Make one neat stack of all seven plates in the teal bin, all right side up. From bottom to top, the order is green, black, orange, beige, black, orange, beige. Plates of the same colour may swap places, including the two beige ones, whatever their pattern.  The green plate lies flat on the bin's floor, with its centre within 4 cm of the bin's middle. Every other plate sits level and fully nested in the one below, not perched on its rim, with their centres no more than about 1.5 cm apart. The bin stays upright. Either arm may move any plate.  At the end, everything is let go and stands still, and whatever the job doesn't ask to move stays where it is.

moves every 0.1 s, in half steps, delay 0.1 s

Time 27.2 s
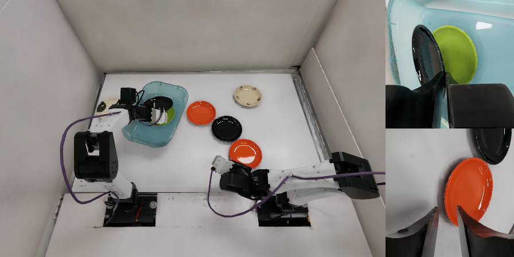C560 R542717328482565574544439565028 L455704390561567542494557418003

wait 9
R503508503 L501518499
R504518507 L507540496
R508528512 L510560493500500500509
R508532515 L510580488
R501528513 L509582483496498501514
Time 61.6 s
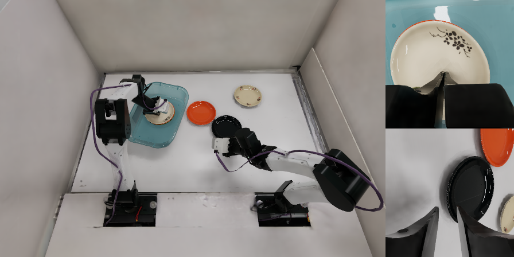C560 R535717357448566555506439579028 L456721398560580503475522406000

L487516455491504502500
L486516458491502502500
L486506464491502502500
L487498465490502504500
L487482468490502504500
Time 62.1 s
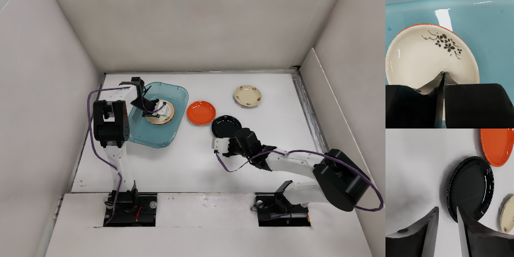C560 R535717357448566555506439579028 L456721396561580503475523406000

L487464468490502504500
L482454454493502504500
L480442445
L479444444
L478448447510502499500
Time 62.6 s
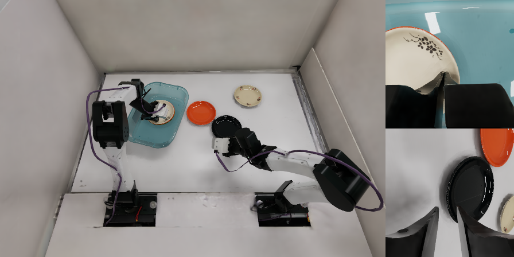C560 R535717357448566555506439579028 L454720388559581495474513404000

L479456459514502498500
L484464471514504498500
L491468490516504496500
L491464502521506497500
L493462507523506495500
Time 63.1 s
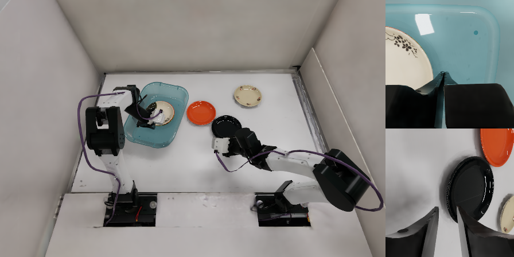C560 R535717357448566555506439579028 L452718377558581492476508403000

L493460504523506495500
L493460507524506497500
L494460505524506497500
L493462504523506495500
L494464511523506495500
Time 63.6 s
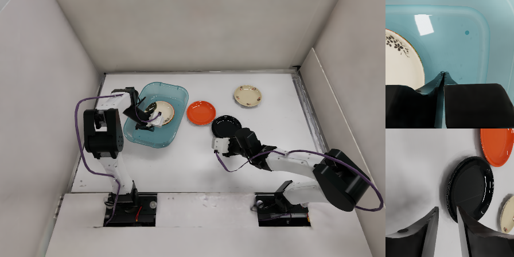C560 R535717357448566555506439579028 L451718374558581492475508403000

L494464517523506495500
L498466518521506497500
L501466518521506497500
L501466518521506497500
L501466518521506497500
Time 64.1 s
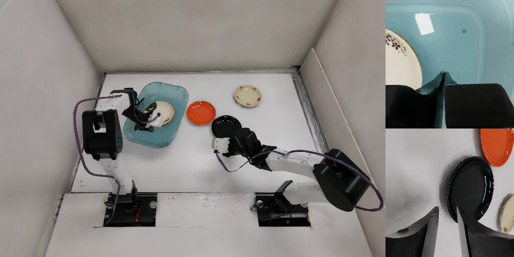C560 R535717357448566555506439579028 L450718373558581492475509404000

L501468518521504497500
L501478516516502496500
L501492513509502498500
L502502509
L505504506
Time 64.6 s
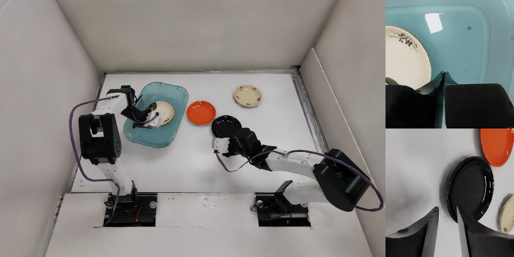C560 R535717357448566555506439579028 L449713375558582499473518405000

L504504504
L503504503
L503504500
L503506500
L501506501
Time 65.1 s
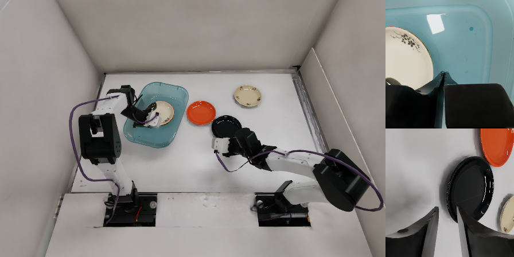C560 R535717357448566555506439579028 L450713375559581499473519406000

L500504500
hold
hold
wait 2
R500510506 L500478500500498500528
R498518513 L500458500500498500528
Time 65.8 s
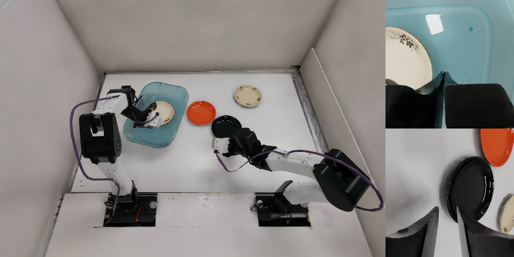C560 R535717357448566555506439579028 L450714375559581499473518406002

R498526518 L500430500500500500524
R495526521 L500408497
R492516518 L500410492
R489512518504496504500 L499406484497492500540
R489510518504496504500 L498404477499484499540
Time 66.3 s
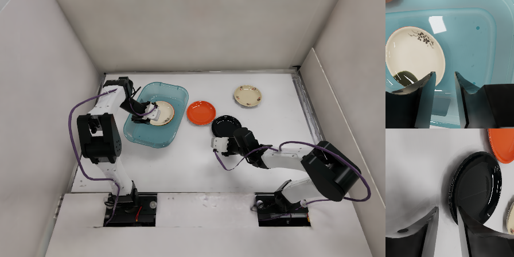C560 R536722359450567554507441580028 L450703379559581500473520406033

R491508514503494503500 L498416477500484500540
R491506511504494502500 L478420493504476502521
R491502511504494502500 L456428508506468500516
R491502511504494502495 L432446524507460502506
R492504510503494503495 L419456530510456502500
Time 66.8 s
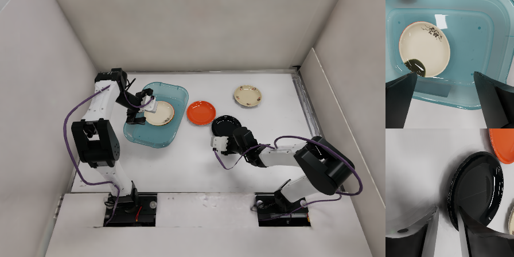C560 R536724361450567555508441580028 L446691379558581508484522404085

R493502507503494503500 L431466528510464502500
R493502507503494503493 L430470534511464503500
R493502507503494500493 L426472543515464505500
R493502507503494500495 L430476545515466505500
R493502507503494500493 L423482549515464505500
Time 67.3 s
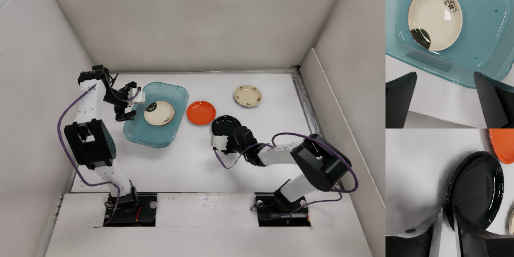C560 R536725363450567555508440580017 L432687384555580523507523403085

R494502508503494500494 L418486553514462506500
R494502505 L424490550514466506500
R494502505 L417494554512462508500
R494502505501494501500 L412496555512460508500
R494502505503494503500 L418494553512464508500
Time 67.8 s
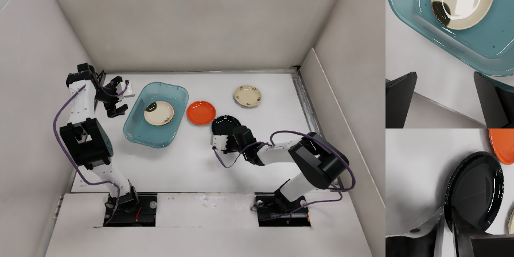C560 R536726364450567555508440580011 L420686391549578538526529408085

R494504505501494501489 L412492555514462509500
R494504503501494501489 L408492557514460509500
R497506500500496500492 L418490553514464509500
R502518490494496497494 L421488550512466510500
R506526483490498495495 L426488546512468510500
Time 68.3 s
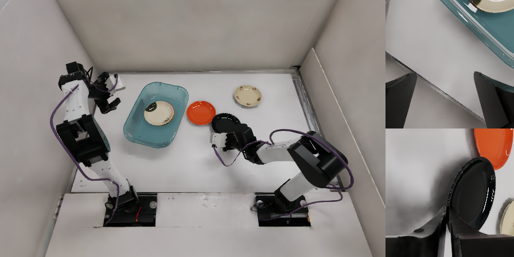C560 R534723367447562558508436577006 L406687399539577551544533416085

R507508480490498495495 L443486536511476509500
R507492480490498495495 L459488526508482509500
R508462482490498495495 L471488518507488507500
R508434482492500497495 L479488516505490509500
R508436482492500497496 L479488516505492509500
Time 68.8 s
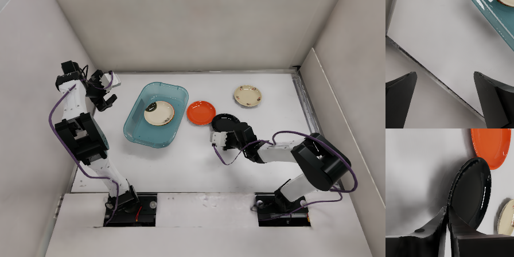C560 R534718367448563557508437577004 L401687402533576556552535422085

R506430483494500497500 L481488515505494509500
R505426487 L482488513507494507500
R505414490499502499500 L488492508504496504500
R502426493 L494498503
R499424493
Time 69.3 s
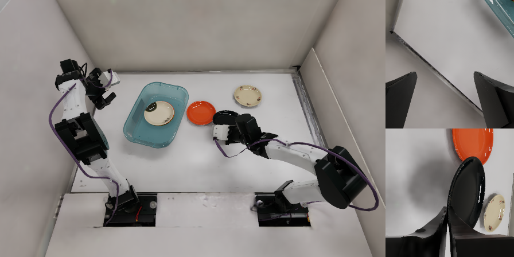C560 R535703366448564557508437578004 L398686404529576559553539424085

R496424493500504497497
R492412494
R467406503506504500497
R449416506506504500497
R442434507504506499497
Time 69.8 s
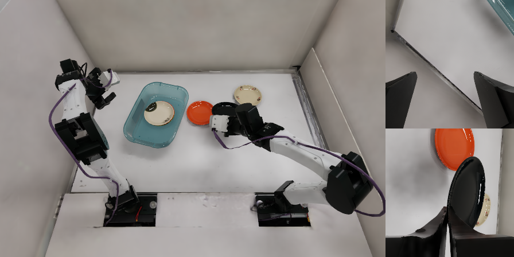C560 R532690367449564558508437577004 L398686404528576559553539425085

R431462514503506497497
R428480519502508496497
R423486522503510497497
R443484517504508499497
R440480520507508502497
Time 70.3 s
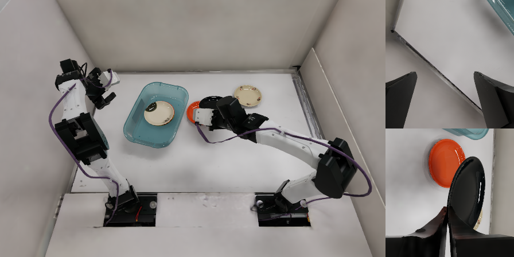C560 R517685371451565558507437577004 L398686404528576559553539425085

R435480521508510503497
R417480527508508503497
R431486519508506503497
R434486520508508503497
R431480522510508505497
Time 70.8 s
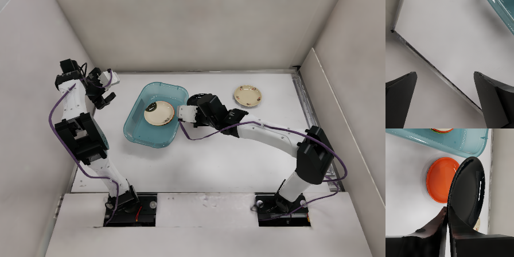C560 R504686374453565559508436576004 L398686404528576559553539425085

R412474528513508505497
R428478519510506505497
R434484517507508502497
R433486518507508502497
R417482524510508502497
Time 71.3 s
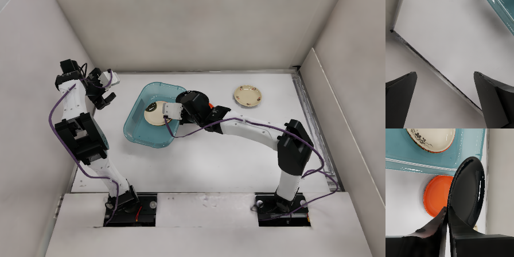C560 R491685379454563562510434574004 L398686404528576559553539424085

R434488514507506502497
R437496511506506500497
R437496514504508499497
R420492522508508500497
R436494513508506500497
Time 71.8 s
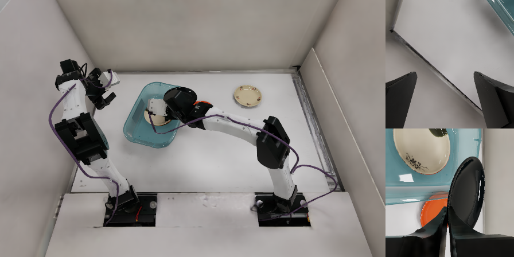C560 R474685385455561565512432572004 L398686404528576559553539424085

R440510506506506497497
R442518507504508496497
R426518516507508499497
R446516509506506500497
R461532495503506497497
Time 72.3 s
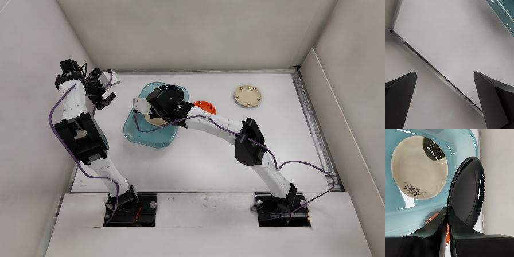C560 R462689389456559567513430571004 L398686404529576559553538424085

R474532489503506497497
R469524493507506502497
R468522491507506502497
R472514493507504505497
R472504496508504506497
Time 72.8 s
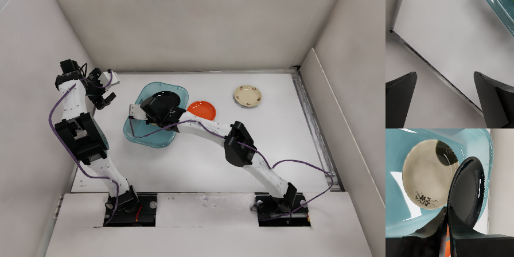C560 R458699388459563566511431572003 L398686404529576559553538424085

R478496496510504508497
R478492496510504508497
R478492493508504509497
R479496492508504509497
R479498492508504509497
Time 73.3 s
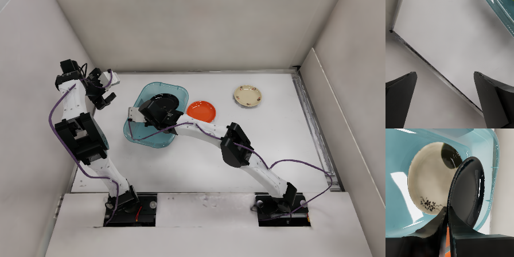C560 R456703388459562567511431571003 L398686404529576559553538424085

R480498493508502506497
R485502492507502505497
R488504492506502503497
R489504491504502502497
R490502492504502502497
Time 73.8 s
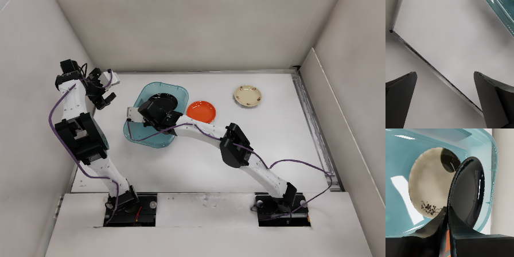C560 R454702388458560568513430570003 L398686404529576559553538424085

R491502490
R492500491
R495498494
hold
R504502502
